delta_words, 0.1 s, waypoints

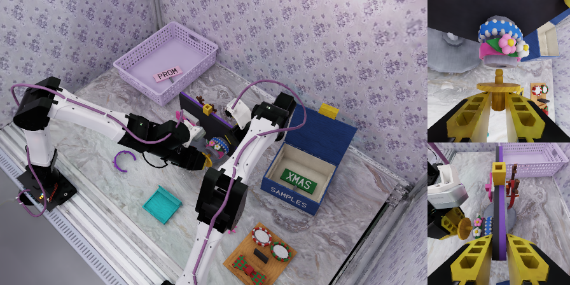R 53 881 640, -54 69 48, 67 0 74, 18. L -45 955 577, 67 74 10, 66 -52 -55, 18. Camera 1057, 0 82 57, 100 1 0

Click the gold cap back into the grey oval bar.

R right 0 tipaway 0 close 1 L right 3 up 1 away 1 tipright 1 close 18
